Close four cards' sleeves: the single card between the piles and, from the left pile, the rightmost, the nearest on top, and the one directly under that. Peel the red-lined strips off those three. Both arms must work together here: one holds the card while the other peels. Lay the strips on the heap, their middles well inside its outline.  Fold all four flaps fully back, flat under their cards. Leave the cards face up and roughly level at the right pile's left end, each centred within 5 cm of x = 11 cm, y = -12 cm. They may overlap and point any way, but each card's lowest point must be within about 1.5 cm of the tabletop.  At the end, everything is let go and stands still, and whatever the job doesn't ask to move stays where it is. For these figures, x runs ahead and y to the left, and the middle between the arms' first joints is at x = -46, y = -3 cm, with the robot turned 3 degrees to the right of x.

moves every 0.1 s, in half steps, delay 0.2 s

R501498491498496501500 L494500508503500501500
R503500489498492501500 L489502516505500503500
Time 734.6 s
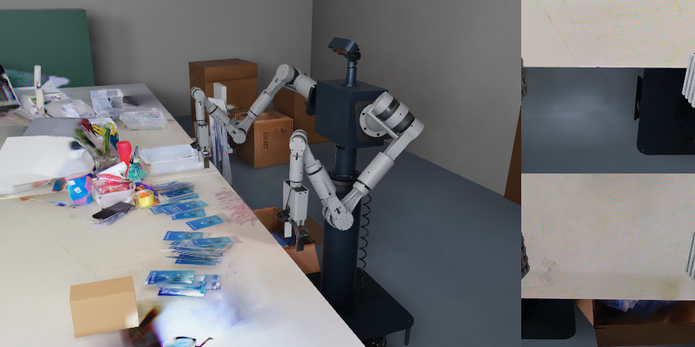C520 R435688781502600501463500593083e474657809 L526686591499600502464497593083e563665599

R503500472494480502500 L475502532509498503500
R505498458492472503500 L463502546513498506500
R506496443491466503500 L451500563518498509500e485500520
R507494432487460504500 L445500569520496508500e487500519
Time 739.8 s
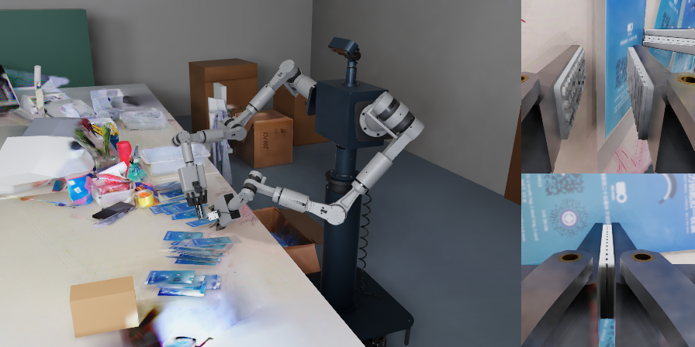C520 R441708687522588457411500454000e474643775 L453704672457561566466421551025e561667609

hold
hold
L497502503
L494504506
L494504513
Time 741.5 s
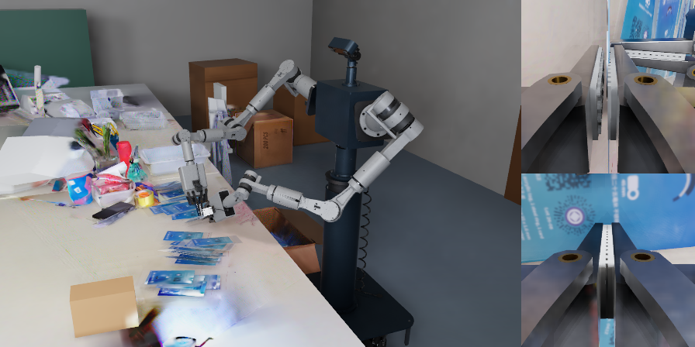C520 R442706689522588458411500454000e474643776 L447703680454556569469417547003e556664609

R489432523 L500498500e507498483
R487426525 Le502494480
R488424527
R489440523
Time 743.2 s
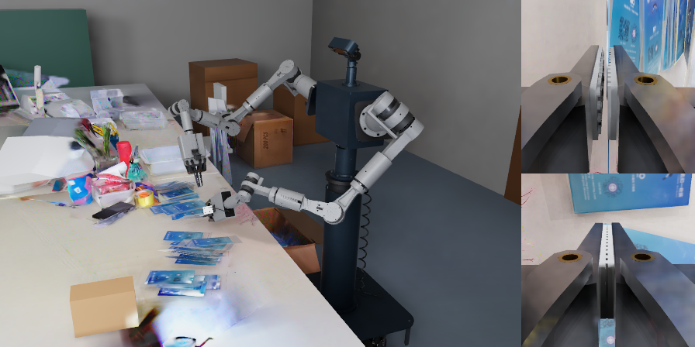C520 R441680708522588458411500454000e467642787 L446698679452552571487416553003e557662603

R529500549500500500522 L493454492474528542499
R534500531498500501522 L491456492473528545499
R541502516496506499520 L494468496475528544499
R547504509492514496505 L497478497474530542499
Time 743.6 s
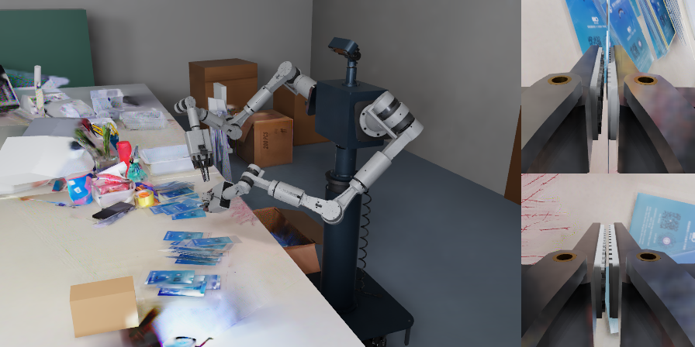C520 R447679719521588457411499454017e471650796 L445688678450550571525430567003e555659599

R550502504488518496500 L505492503471532546499
R554502503486518496500 L511498509467536553499
R551502500485518494500 L523504518459542560499
R546502497487518494500 L529504524455546566499
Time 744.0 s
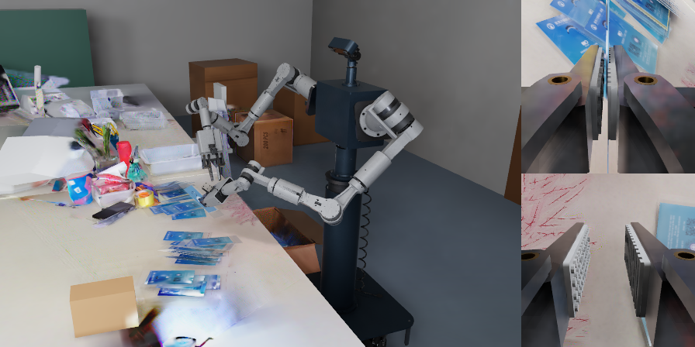C520 R456679720518584449407499464021e478658799 L445684678450548572559457569003e555658596

R533502497491514497500 L532506527459542560499
R521504499493508498500 L534508525466536549499e517512501
R510502499 L530508520479522530499e516516505
L520508515493508511499
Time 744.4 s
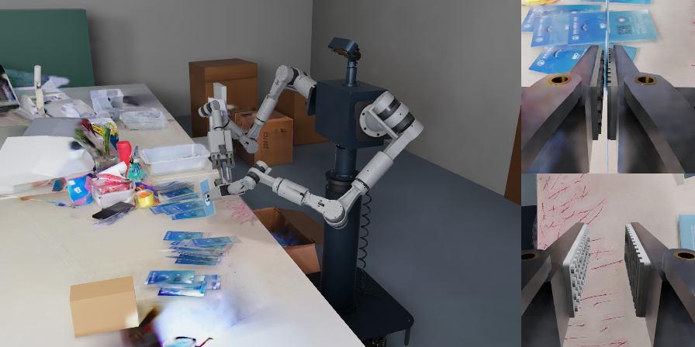C520 R464680720515579441403499474021e488667801 L451685683451548573586512550003e557658594

L519514513
L516516509
L518516511
L519516513499498498499
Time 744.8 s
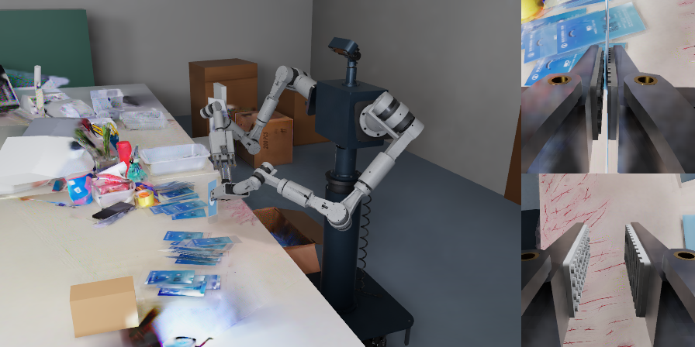C520 R465680720515579440403500475021e490668802 L455686686451547573587524542003e560661595

L514514510503496495499
L509508508508494491499
L501506504514486478499
L498502501521478468499
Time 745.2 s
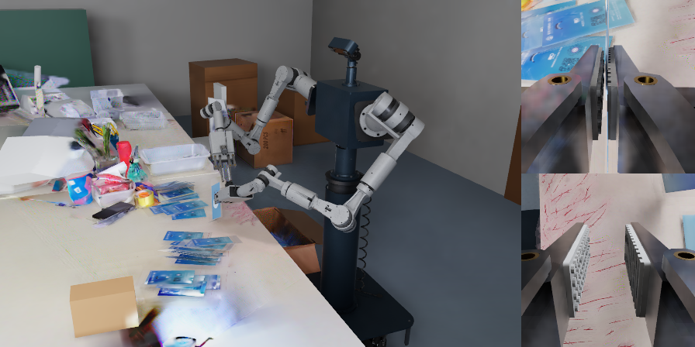C520 R465680720515579440403500475021e490668802 L458690688451548573587520545003e563663597

Re492496509 L489504493532468456499
Re493496511 L480510485538462445499
L475512477542456437499
L474514473545454432499
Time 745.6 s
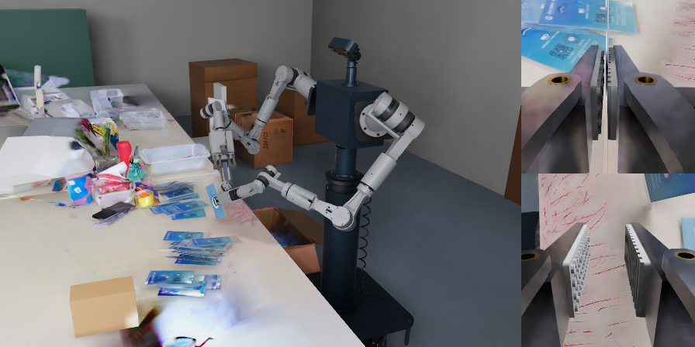C520 R465680719515578439403499476021e490668802 L456690687450547573577486562003e564665600

L480522473547452432499
L488532470548450429499
L496538476544456437499
L499538479537462446499
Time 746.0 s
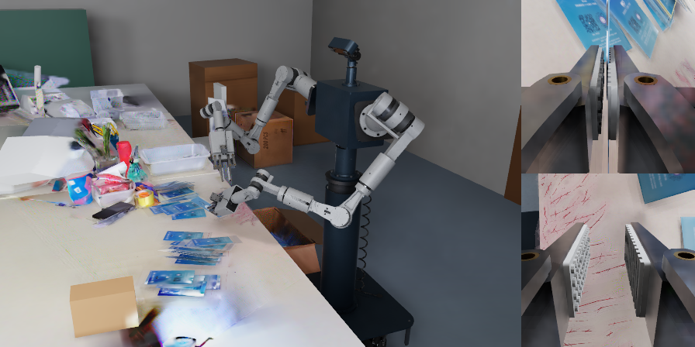C520 R465680720515578440403499476021e489668803 L452696680450549572522427565003e564667605

L504532486526472459499
L508524493516482473499
L508518497511488484499
L506514500509492489499e506498485
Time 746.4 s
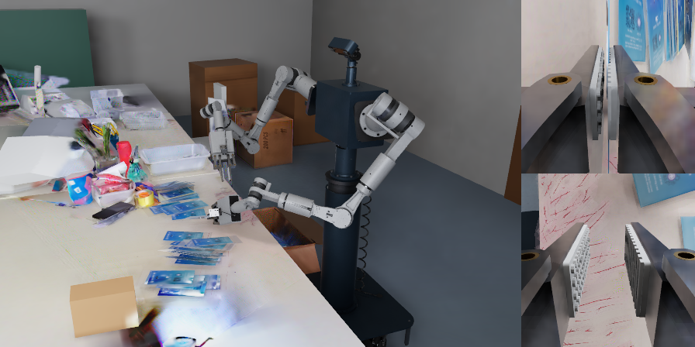C520 R465680720515578440403499476021e489668803 L452702677449549571485414549003e566669607

L504508499504498494499e501494483
Re494496508 L504504501
Re494496508
hold
